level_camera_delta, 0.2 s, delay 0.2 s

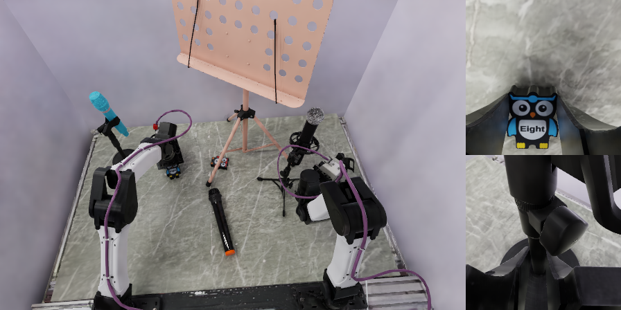R 338 845 503, 71 12 69, 70 4 -72, 16. L -267 901 585, -15 86 48, 95 0 31, 48. Camera 924, -2 82 57, 100 2 0

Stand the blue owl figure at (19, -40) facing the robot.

R500500500500500500484 L500448508508498499457
